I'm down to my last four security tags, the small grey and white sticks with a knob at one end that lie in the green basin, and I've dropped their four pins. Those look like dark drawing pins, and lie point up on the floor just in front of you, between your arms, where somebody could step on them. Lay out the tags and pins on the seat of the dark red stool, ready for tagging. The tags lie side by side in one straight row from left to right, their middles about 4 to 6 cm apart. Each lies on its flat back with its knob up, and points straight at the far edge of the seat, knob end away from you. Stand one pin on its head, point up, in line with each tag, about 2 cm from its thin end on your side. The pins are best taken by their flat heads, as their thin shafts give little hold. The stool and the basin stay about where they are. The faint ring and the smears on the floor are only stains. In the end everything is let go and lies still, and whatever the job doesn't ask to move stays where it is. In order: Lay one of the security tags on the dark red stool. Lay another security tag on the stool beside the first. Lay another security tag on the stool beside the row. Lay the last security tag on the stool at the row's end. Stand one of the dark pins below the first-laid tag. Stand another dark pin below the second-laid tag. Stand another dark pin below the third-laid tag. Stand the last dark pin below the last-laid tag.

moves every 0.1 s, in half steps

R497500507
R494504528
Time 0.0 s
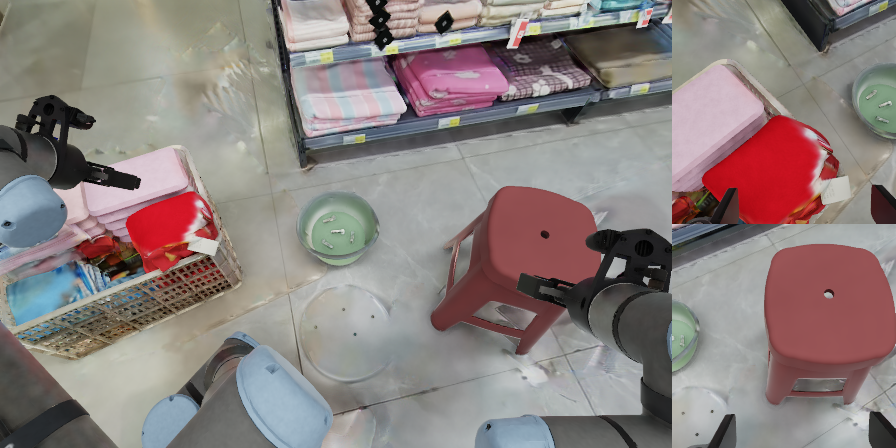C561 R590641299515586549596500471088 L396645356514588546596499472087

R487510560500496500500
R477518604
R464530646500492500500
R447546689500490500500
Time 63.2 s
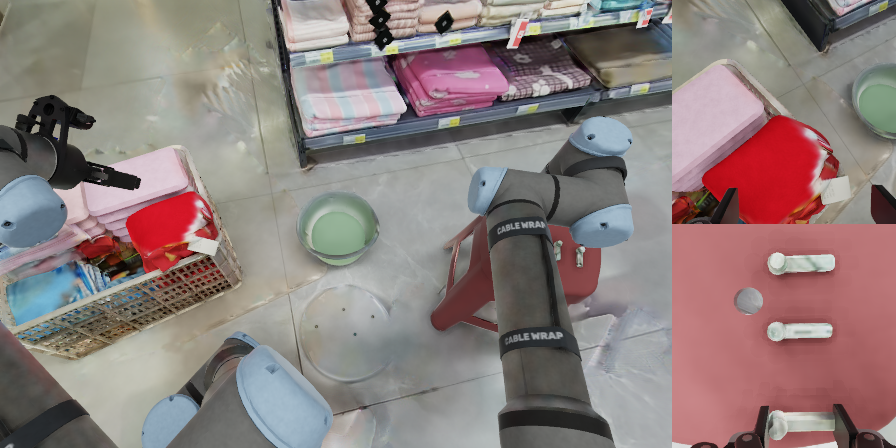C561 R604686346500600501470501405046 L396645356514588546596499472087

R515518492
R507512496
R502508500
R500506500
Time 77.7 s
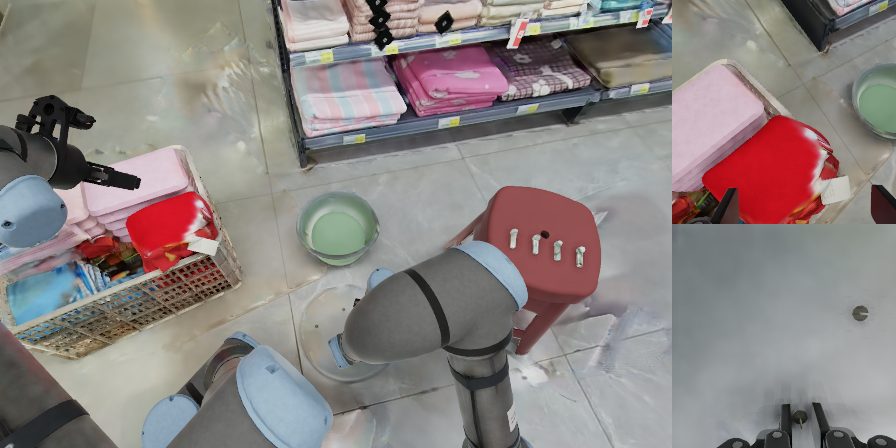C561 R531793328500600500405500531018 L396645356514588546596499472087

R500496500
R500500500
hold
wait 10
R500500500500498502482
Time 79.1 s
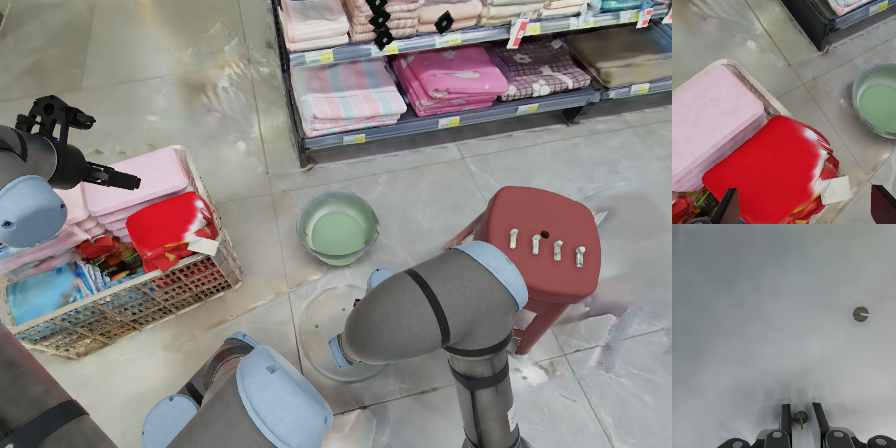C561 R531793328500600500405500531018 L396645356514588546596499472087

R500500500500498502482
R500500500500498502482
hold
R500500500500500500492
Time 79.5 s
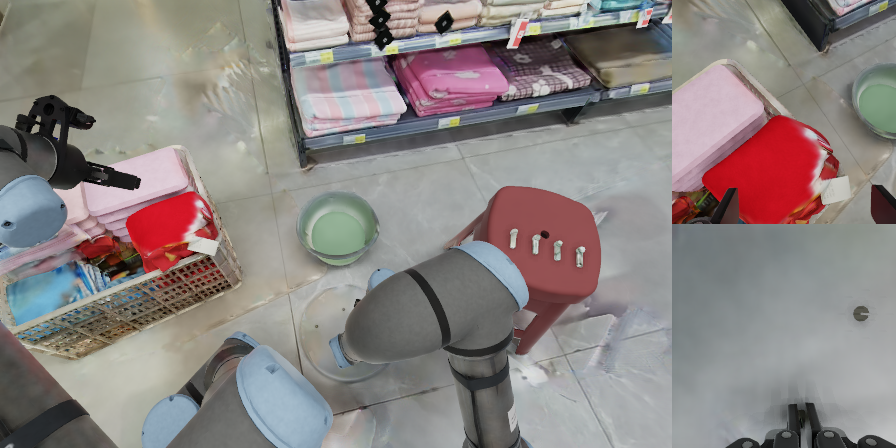C561 R531793328500600500405500530009 L396645356514588546596499472087

R500500500500500500492
R500500500500500500492
hold
R500488500 L498500500
R500476500 L494500501
R500464500 L492500502
R500464500 L492500502
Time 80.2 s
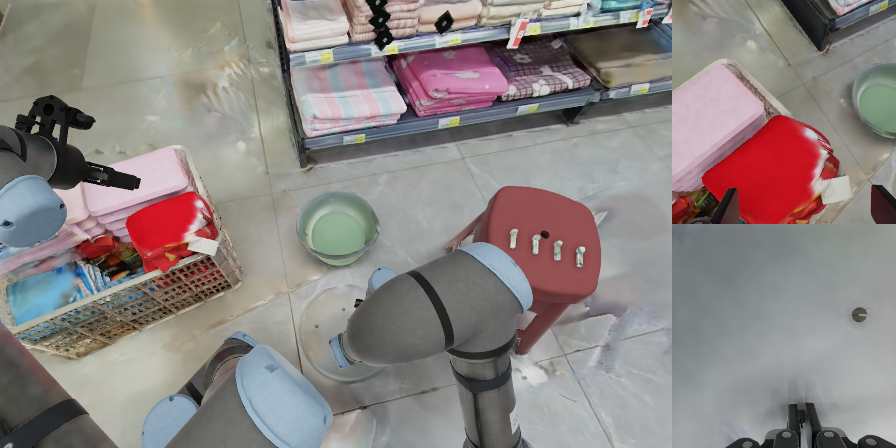C561 R531791328500600500405500530009 L396645356514588546596499472087

R505464497 L492498502
R513464493 L492498502
R519462492 L491498504
R522460489 L491498504
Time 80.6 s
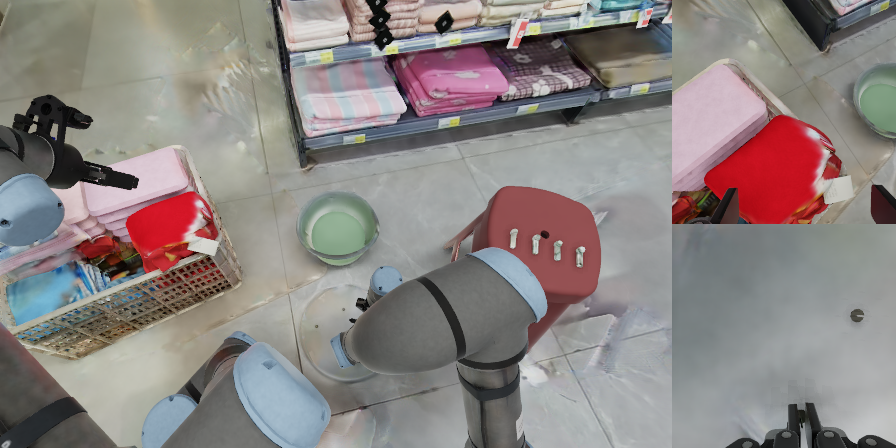C561 R532787327500600500405500530009 L395645356514588546596499472087

R524458488 L489500505
R524458488 L488500503
R520466489 L490498502
R522468489 L490498502
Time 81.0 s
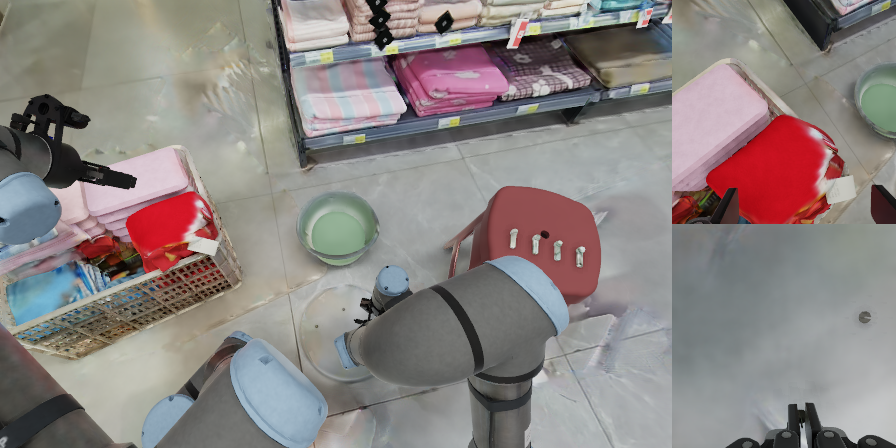C561 R535783325500600500405500530009 L394645356514588546596499472087

R524470486 L490498502
R527468485 L491498504
R529468483 L491498504
R531466483 L491498504
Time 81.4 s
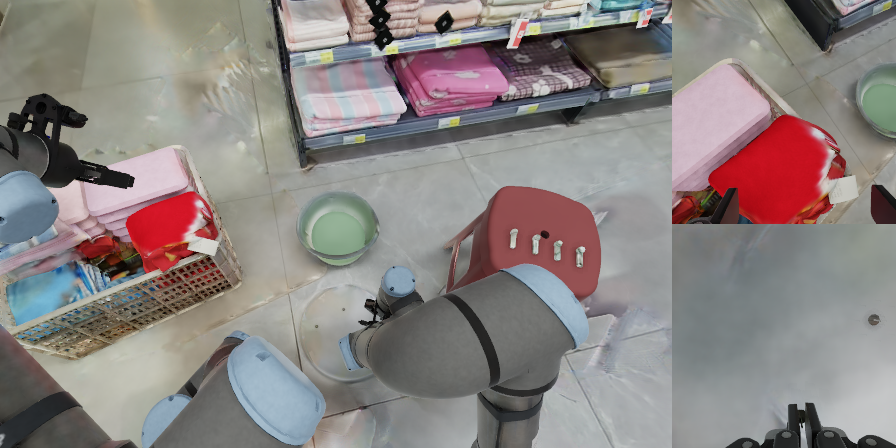C561 R538779323500600500405500530009 L393645357514588546596499472087

R533466482 L489498505
R533466482 L488498503
R531468485 L488498503
R531468483 L488498503
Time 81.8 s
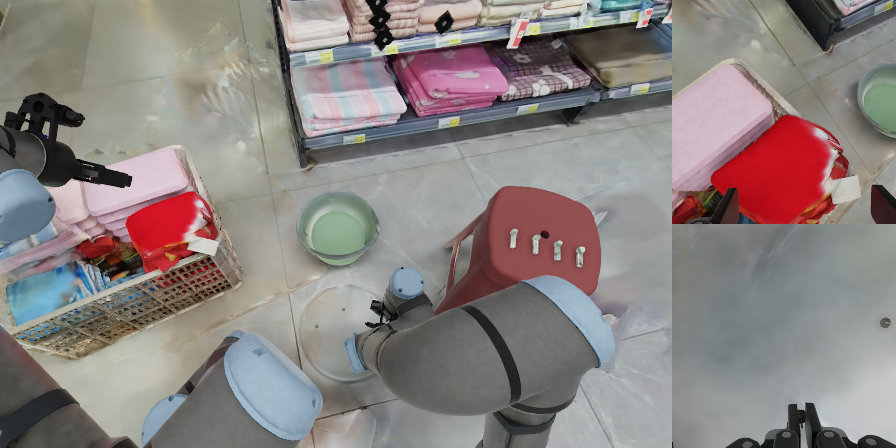C561 R542776321500600500405500530009 L392645357514588546596499472087

R531468483 L490500502
R533466482 L491500504
R533466482 L491500504
R533466482 L489498505
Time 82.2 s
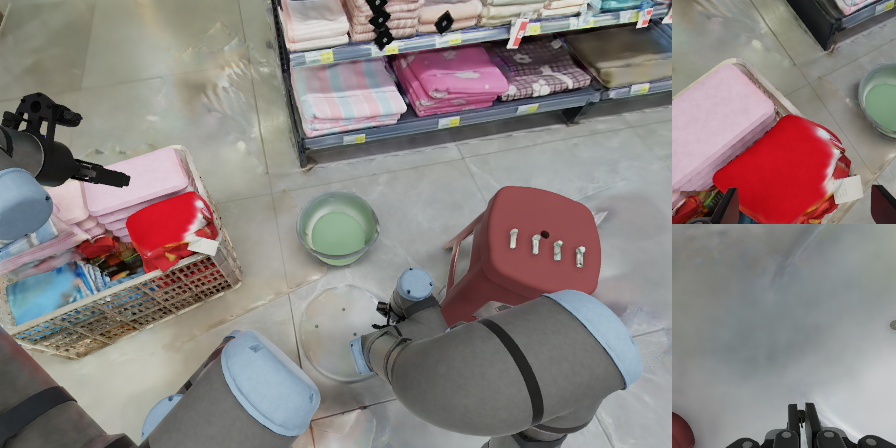C561 R546772319500600500405500530009 L391645357514588546596499472087

R533466482 L489498505
R533466482 L488498503
R531468483 L488498503
R531468483 L488498503
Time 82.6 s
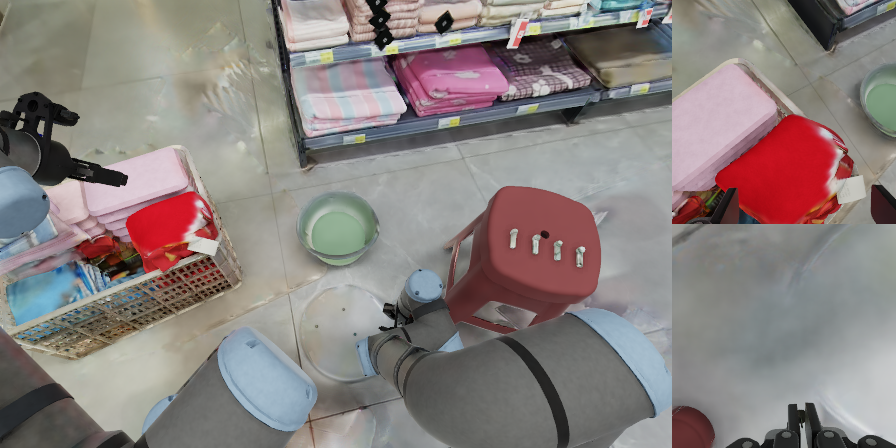C561 R550768317500600500405500530009 L389645358514588546596499472087

R531468483 L488498503
R533468482 L489498505
R533468482 L489498505
R533466482 L489498505
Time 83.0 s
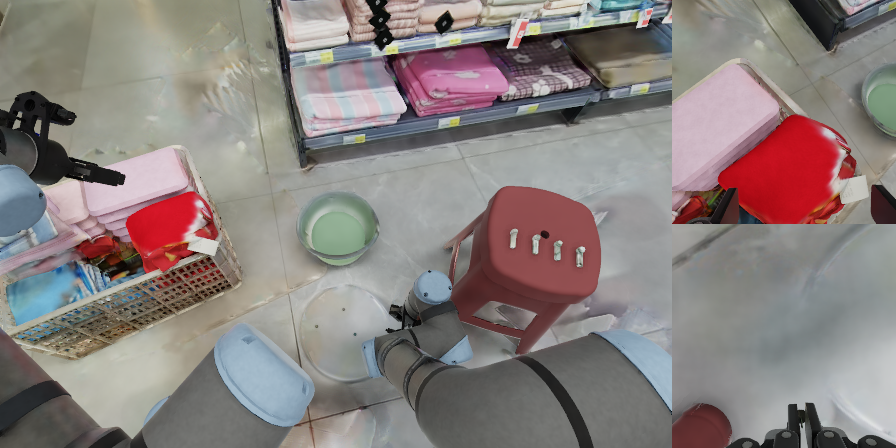C561 R554765315500600500405500530009 L388645358514588546596499472087

R533466482 L489498505
R535466482 L488498503
R533468482 L490498502
R533468482 L490498502
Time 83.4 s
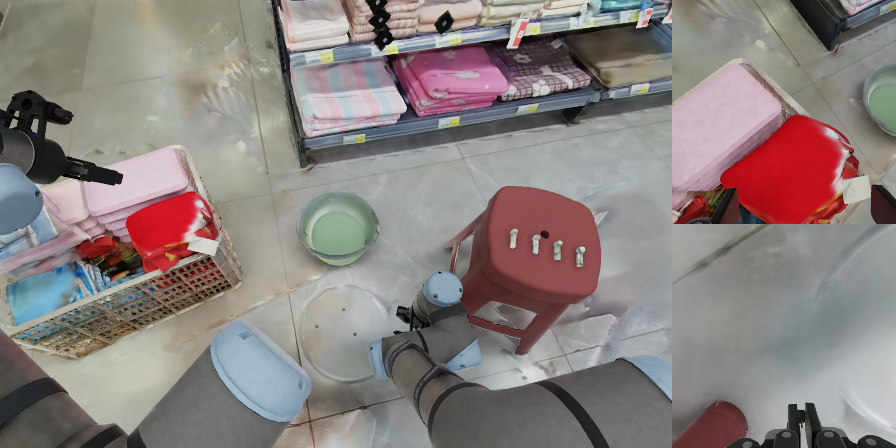C561 R558761312500600500405500530009 L387645358514588546596499472087

R533468482 L490500502
R533468482 L491500504
R533468482 L489500505
R533466482 L489498505
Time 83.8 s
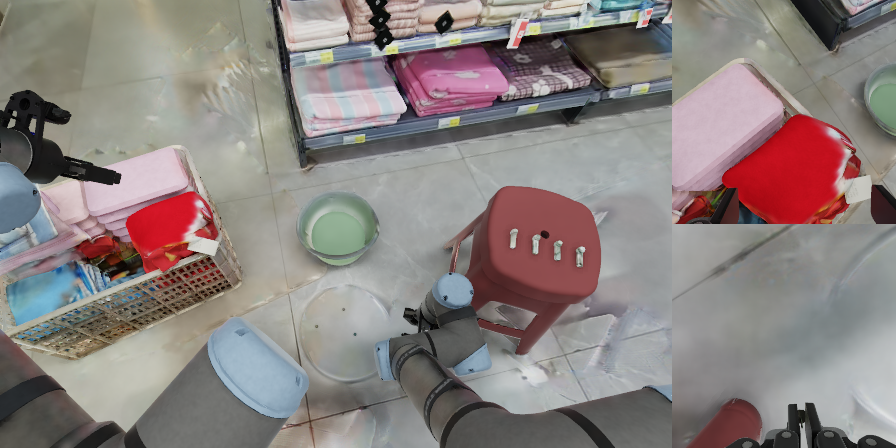C561 R562757310500600500405500530009 L386645359514588546596499472087

R532466480 L489498505
R532466480 L488498503
R531468483 L488498503
R531468483 L488498503
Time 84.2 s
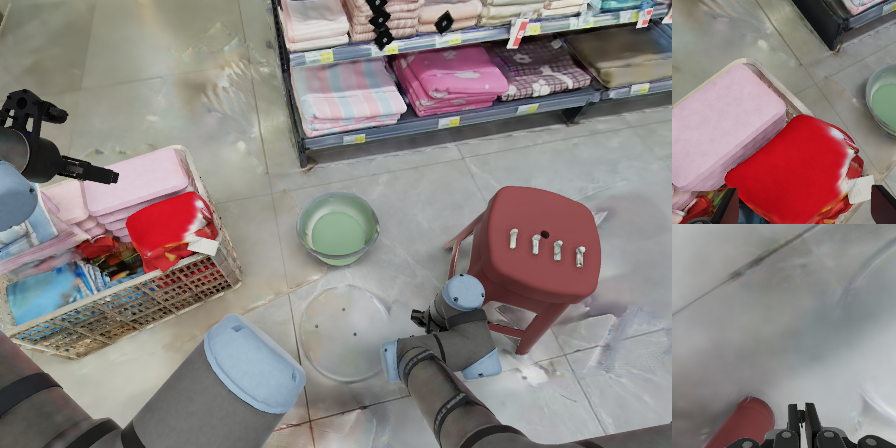C561 R566753308500600500405500530009 L385645359514588546596499472087

R531468483 L488498503
R533468482 L489498505
R532468480 L489498505
R534468480 L489498505
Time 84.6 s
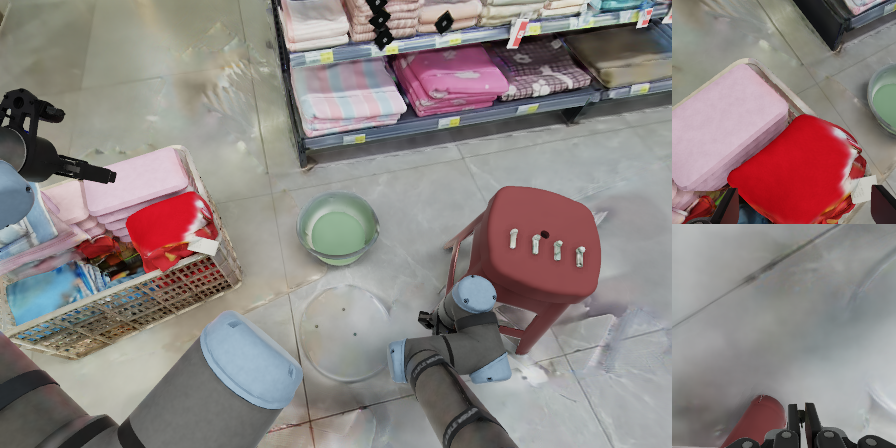C561 R570750306500600500405500530009 L383645359514588546596499472087

R534468480 L489498505
R534466480 L488498503
R531468483 L490500502
R531468485 L490500502
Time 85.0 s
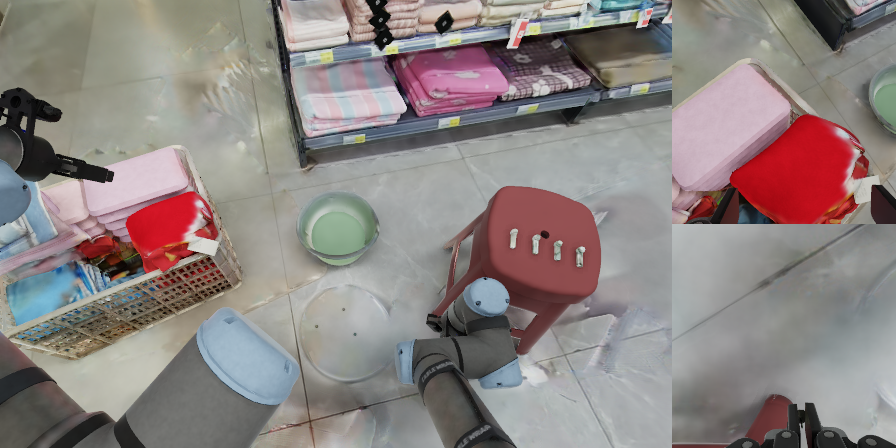C561 R574746303500600500405500530009 L382645360514588546596499472087

R532466486 L490500502
R532466486 L489498505
R534464486 L489498505
R534464486 L489498505
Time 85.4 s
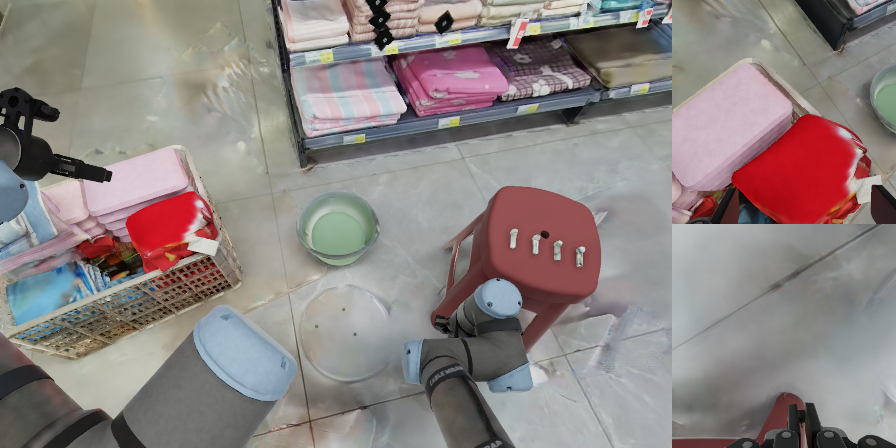C561 R577743301500600500405500530009 L381645360514588546596499472087

R534464486 L489498505
R534464488 L488498503
R532466488 L488498503
R533466490 L488498503
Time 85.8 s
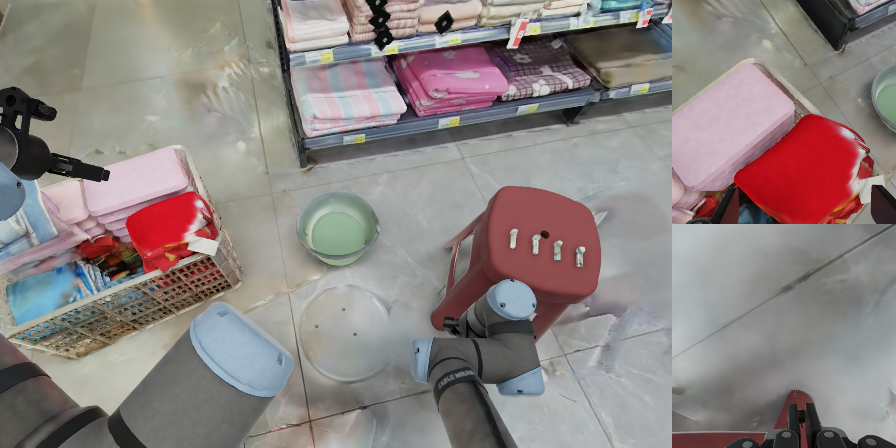C561 R581739300500600500405500530009 L380645360514588546596499472087

R533464490 L488498503
R533464490 L489498505
R533462492 L489498505
R535462492 L489498505
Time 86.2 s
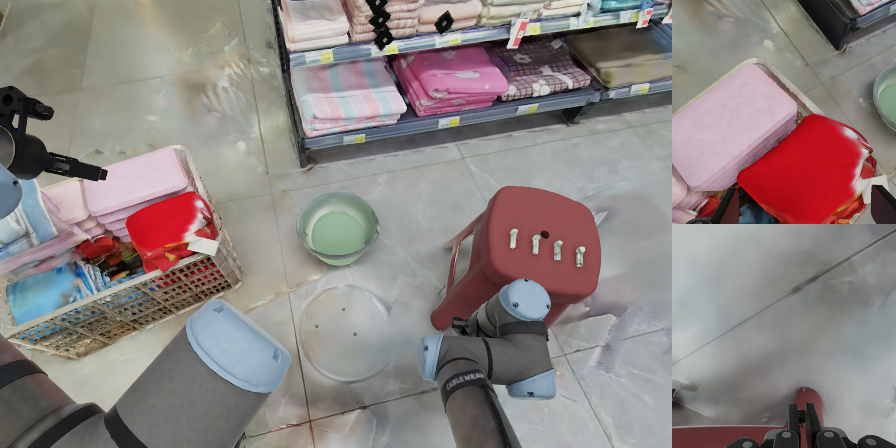C561 R585735298500600500405500530009 L379645361514588546596499472087

R535462492 L489500505
R535462492 L488500503
R533464492 L490500502
R532464495 L490498502
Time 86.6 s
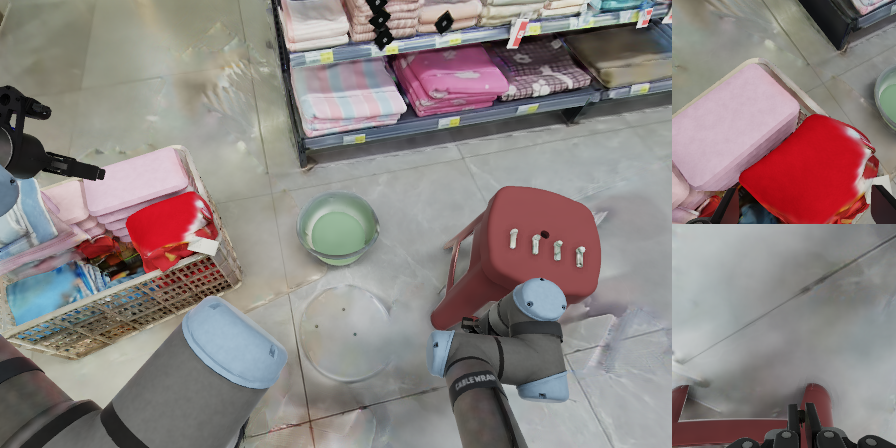C561 R590731297500600500405500530009 L377645361514588546596499472087

R532464497 L490498502
R533462499 L489498505
R534462498 L489498505
R534460498 L489498505
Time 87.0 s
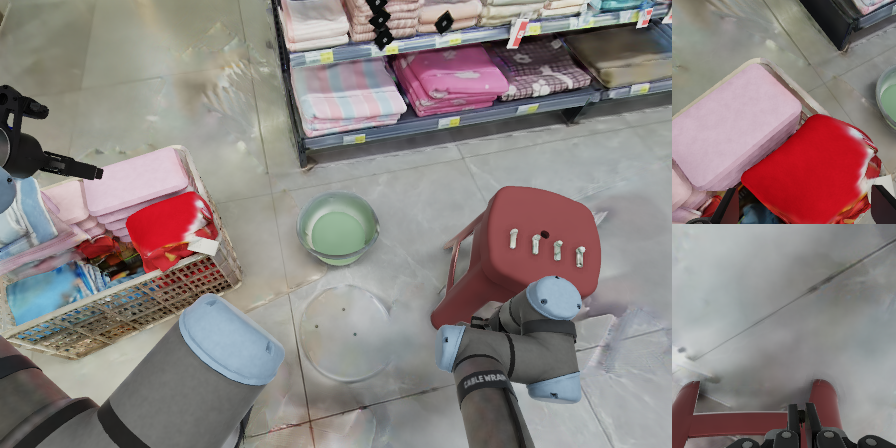C561 R593727297500600500405500530009 L376645361514588546596499472087

R534460498 L489498505
R534460498 L488498503
R533462499 L488498503
R533462501 L488498503
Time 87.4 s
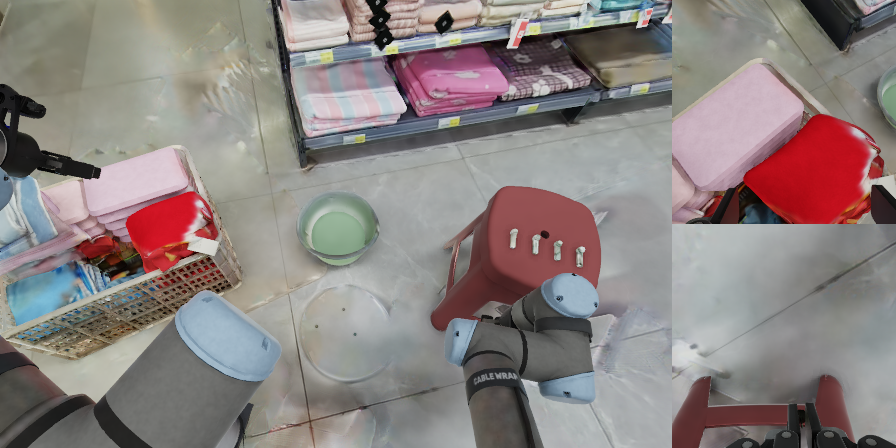C561 R597722296500600500405500530009 L375645362514588546596499472087

R533462503 L488498503
R533462503 L489498505
R534460504 L489500505
R534460504 L489500505
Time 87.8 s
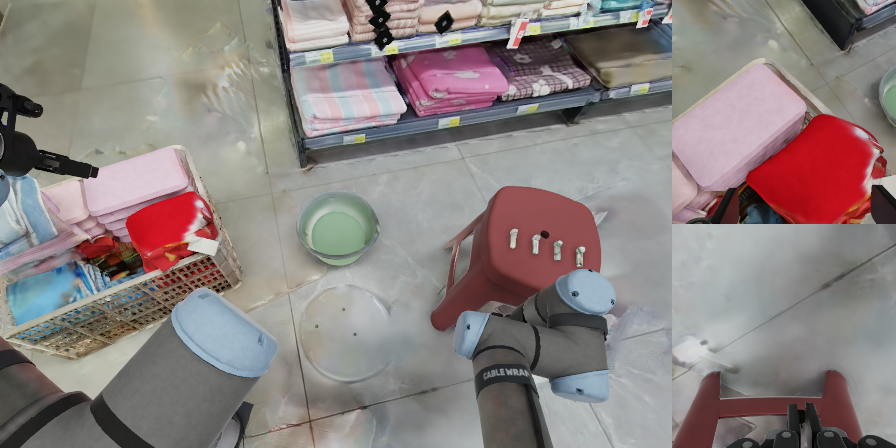C561 R601718297500600500405500530009 L374645362514588546596499472087

R534460504 L488500503
R534460504 L488498503
R532462505 L490498502
R530464505 L490498502
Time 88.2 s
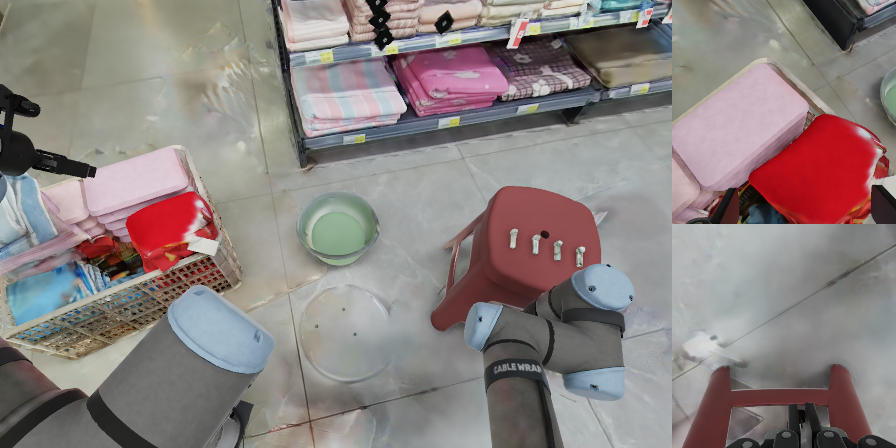C561 R605714297500600500405500530009 L373645362514588546596499472087

R530464507 L491498504
R531462509 L489498505
R533462509 L489498505
R533462511 L489498505
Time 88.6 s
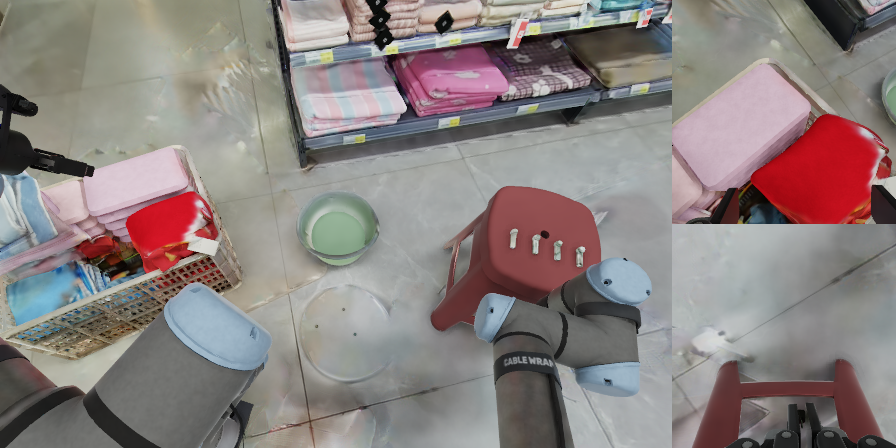C561 R609709298500600500405500530009 L372645363514588546596499472087

R533462511 L488500503
R533460511 L488500503
R531462509 L488500503
R531462509 L488498503
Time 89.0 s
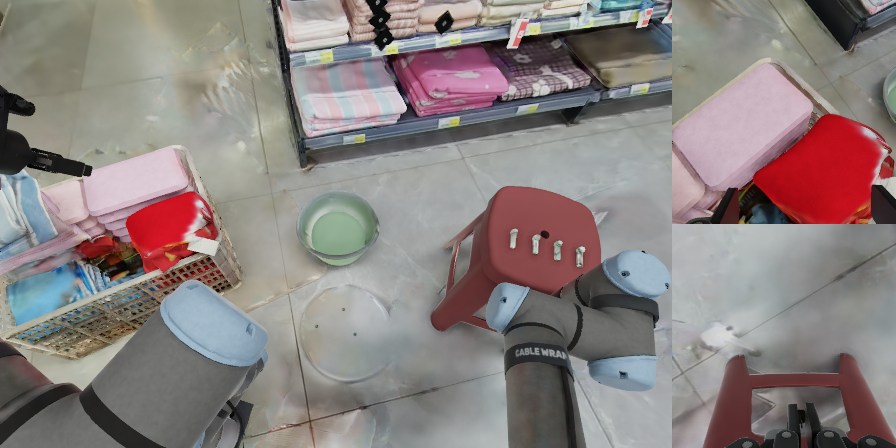C561 R613705299500600500405500530009 L370645363514588546596499472087

R529464510 L488498503
R531462511 L489498505
R531462511 L489498505
R532462513 L491498504
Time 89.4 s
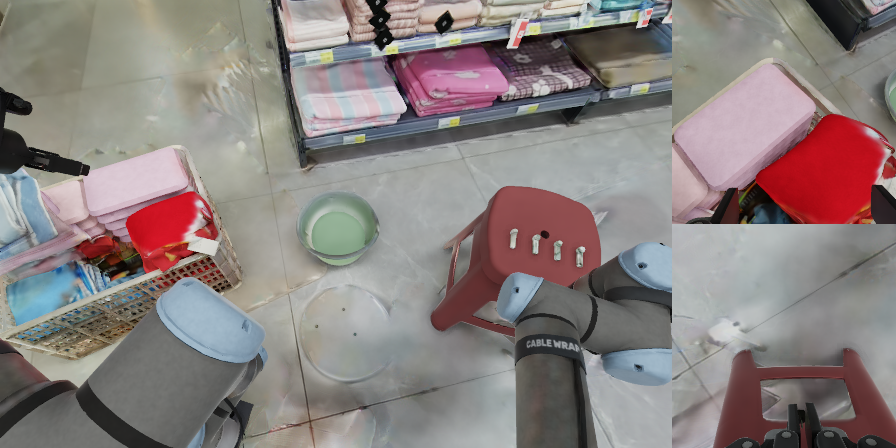C561 R617701300500600500405500530009 L369645364514588546596499472087

R532462513 L490498502
R532462513 L488500503
R529464512 L490500502
R529462512 L488500503
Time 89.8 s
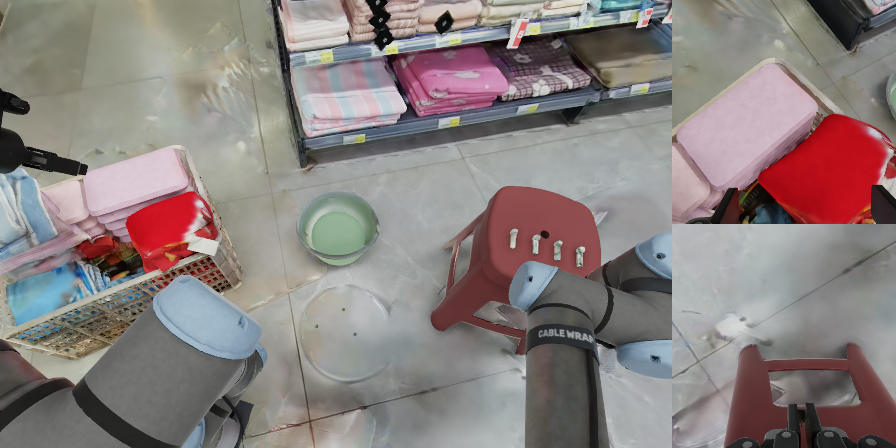C561 R620696302500600500405500530009 L368645364514588546596499472087

R531462511 L488500503
R531462511 L489498505
R531462511 L489498505
R531462511 L489498505
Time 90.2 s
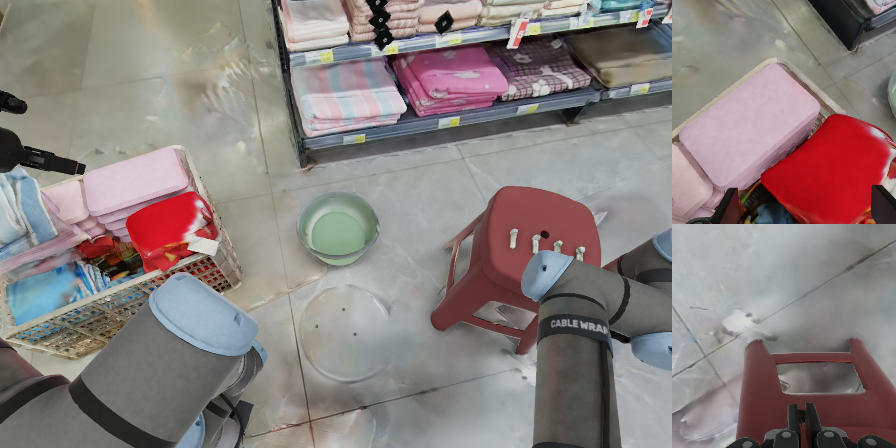C561 R624692303500600500405500530009 L367645364514588546596499472087

R531462511 L490498502
R531462511 L490500502
R529464512 L490500502
R529462512 L488500503
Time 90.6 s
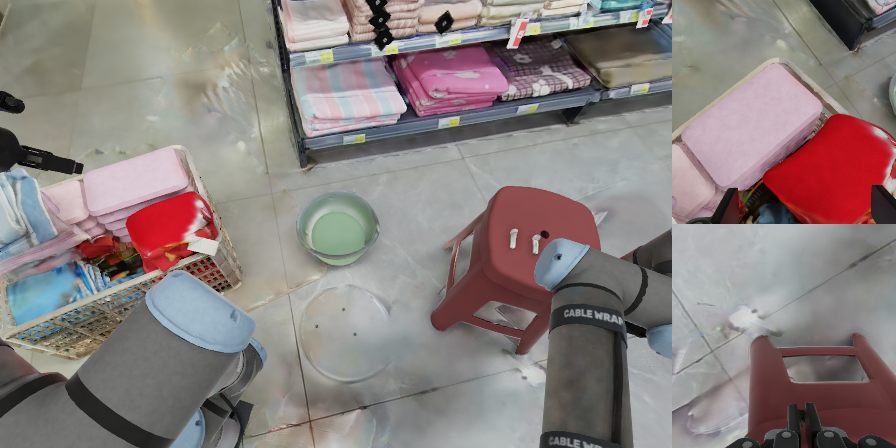C561 R628688304500600500405500530009 L366645364514588546596499472087

R530462514 L488498503
R530462514 L487498505
R530462516 L487498505
R530462516 L487500505
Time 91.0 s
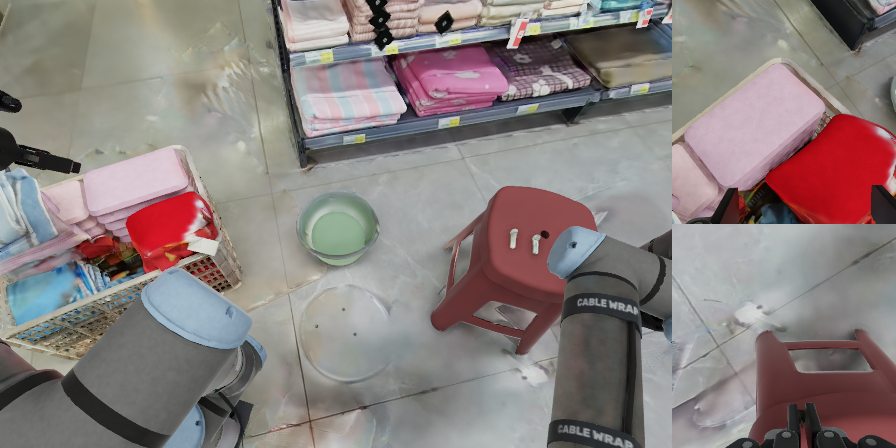C561 R631684306500600500405499530009 L364645365514588546596499472087

R530460516 L486500503
R523468511 L488500503
R520468516 L484498504
R517468521 L483498506
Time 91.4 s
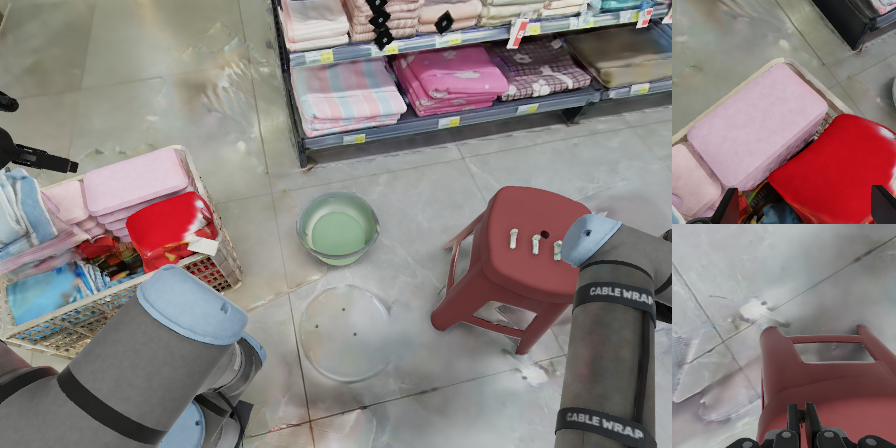C561 R634680308500600500405499530009 L363645365514588546596499472087

R516468525 L479498507
R513472530 L473500508
R512478532 L467500510
R508490533 L463500511
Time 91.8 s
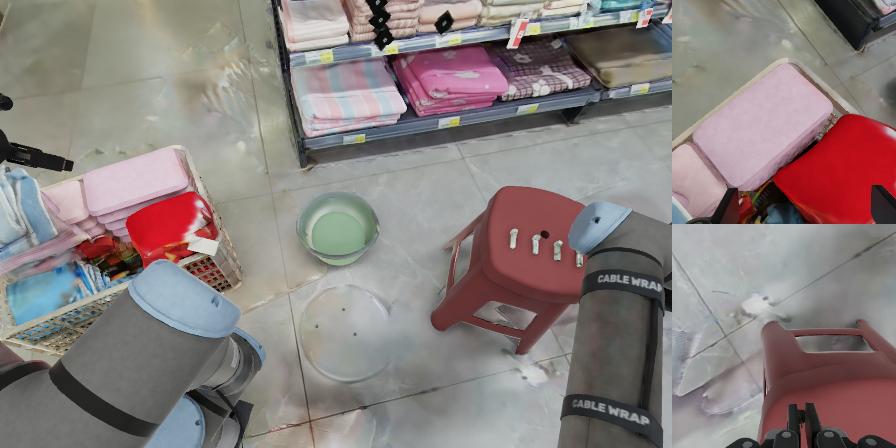C561 R636677311500600500405499530009 L360645366514588546596499472087

R506498536 L461500511
R504512536 L467498510
R504520536 L475498508
R504526536 L481498505
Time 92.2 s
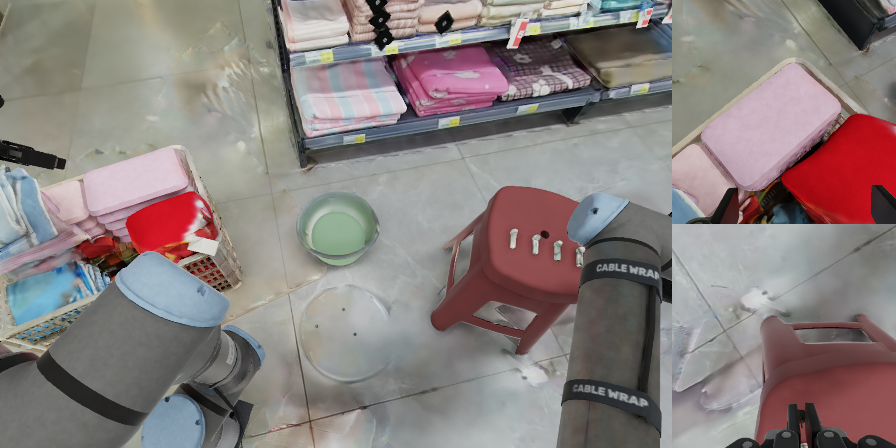C561 R637678315499600500405499530009 L356645367514588546596499472087

R504528534 L486500503
R503528530 L488500503
R502526528 L490500502
R502524526 L492500502
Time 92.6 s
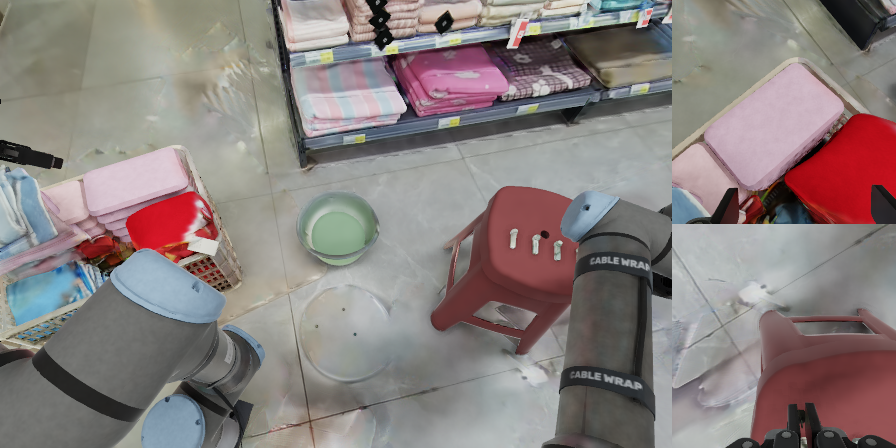C561 R637681319500600500405499530009 L354645368514588546596499472087

R501524522 L492500502
R501522520 L494498501
R500520518 L494498501
R500518516 L494498501
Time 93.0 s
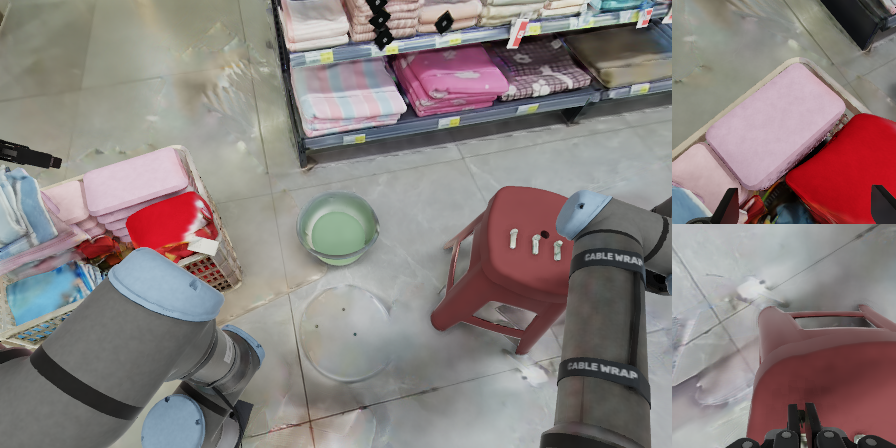C561 R638684321500600500405499530009 L354645368514588546596499472087

R502516516 L494500501
R501512512 L496500501
R500512510 L495500503
R500512508 L493500504
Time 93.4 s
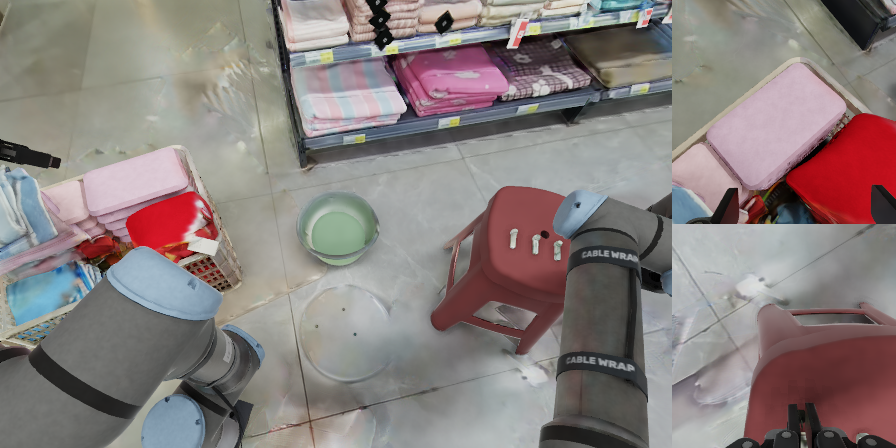C561 R638685322500600500405499530009 L353645368514588546596499472087

R500512508 L491498504
R499512506 L490498502
R499510506 L490498502
R499510504 L490500502
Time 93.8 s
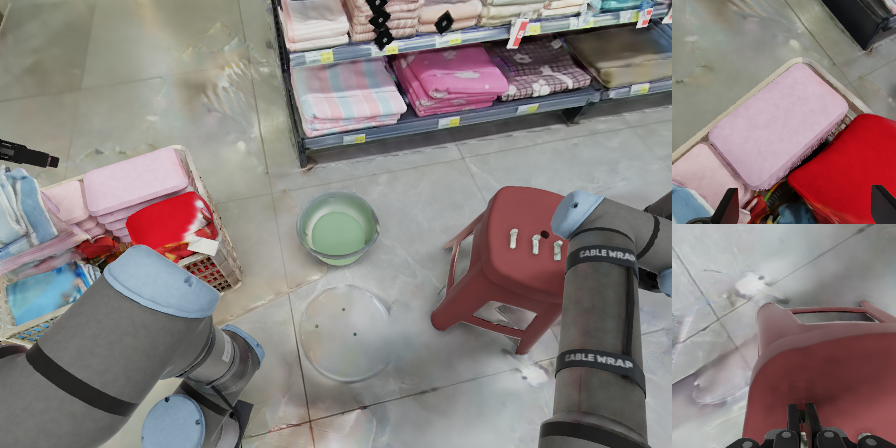C561 R638687323500600500405499530009 L352645368514588546596499472087

R499508504 L490500502
R499506504 L492500502
R499506502 L494500501
R499506502 L494500501
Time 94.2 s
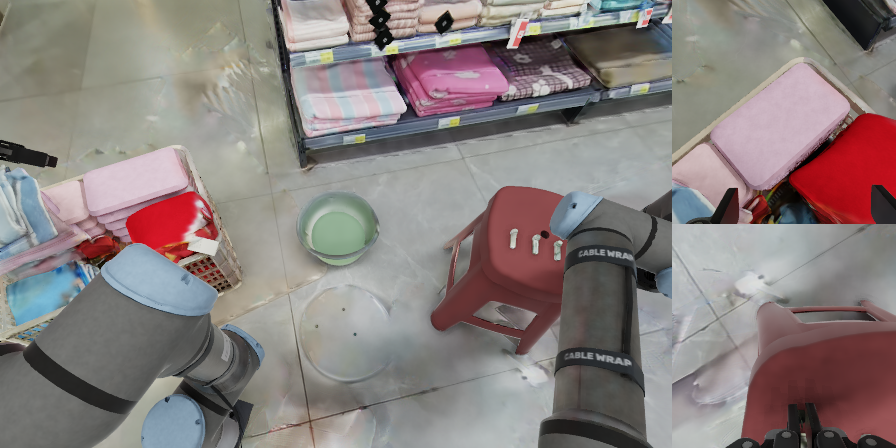C561 R638688323500600500405499530009 L351645369514588546596499472087

R499508502 L496500501
R499508502 L496498501
R498508500 L496498501
R498508500
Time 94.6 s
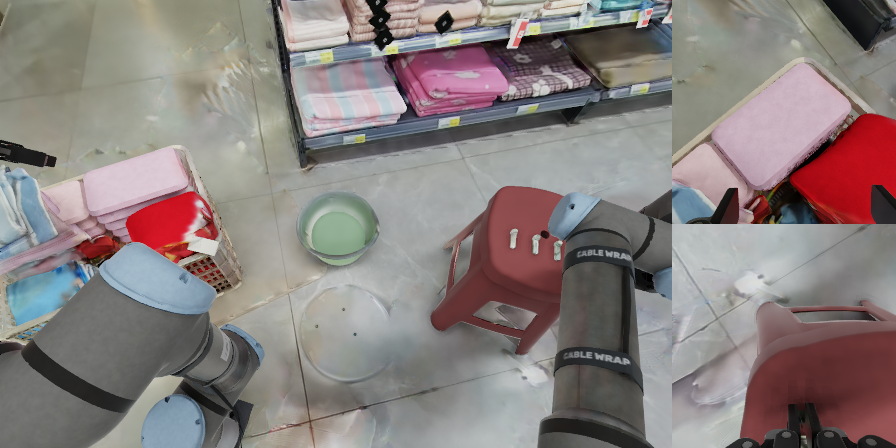C561 R638689324500600500405499530009 L351645369514588546596499472087

R498508500 L496500501
R498508500
R499508502
R500506502
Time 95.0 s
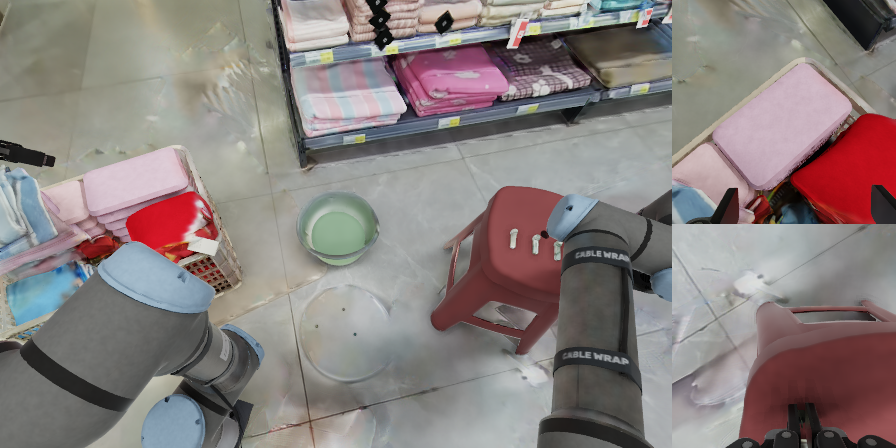C561 R638690324500600500405499530009 L350645369514588546596499472087

R500504502
R500502500
hold
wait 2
R500498500500502498514
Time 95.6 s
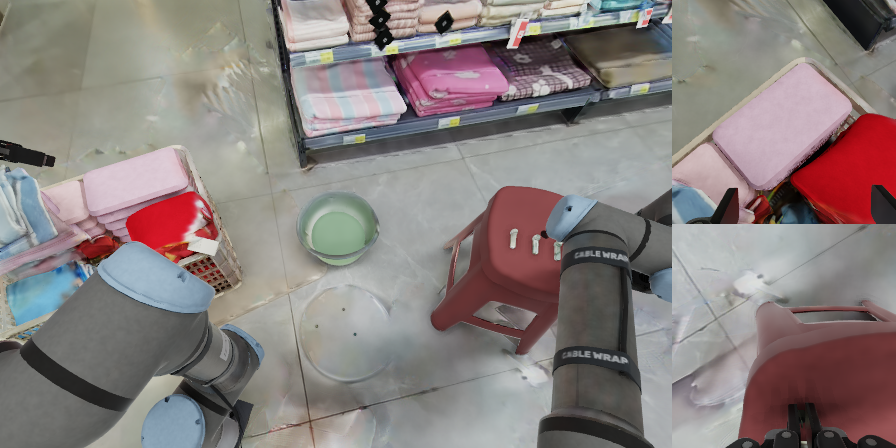C561 R638690324500600500405499530009 L350645369514588546596499472087

R500498500500502498509
R500496500500502498509
R500496500500500500509
R498478500
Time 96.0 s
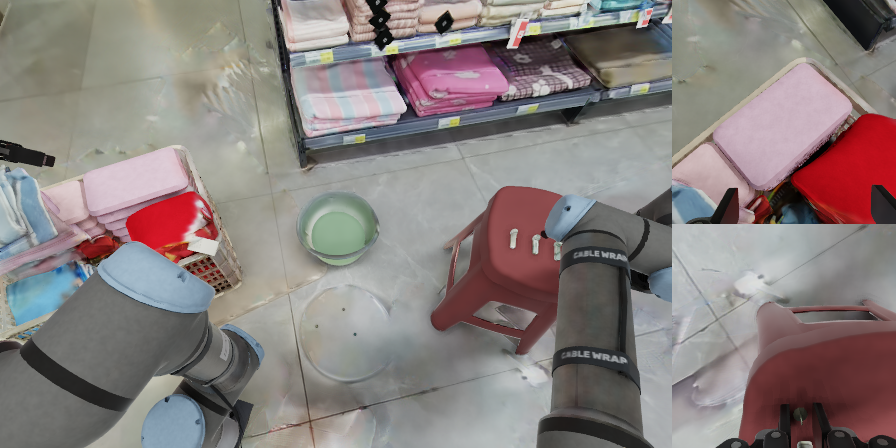C561 R638690324500600500405500531018 L350645369514588546596499472087

R498460500
R473434498
R446414496
R410398494
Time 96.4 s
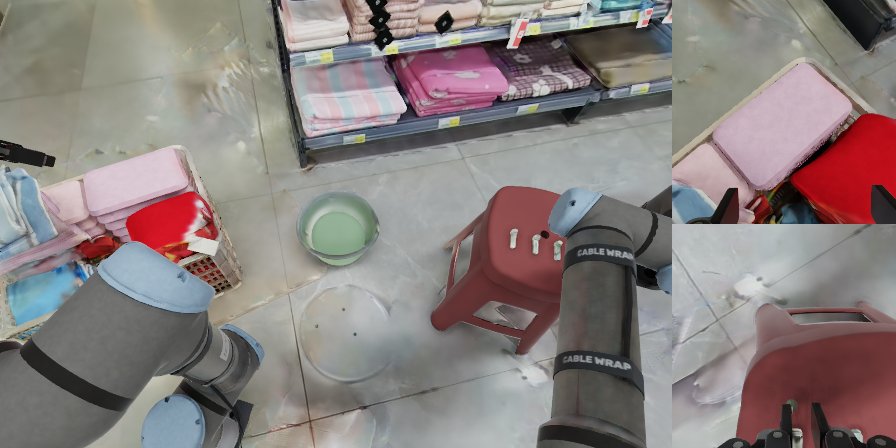C561 R635684323500600500405500530017 L350645369514588546596499472087

R383390492
R366386490
R360386487
R370398489
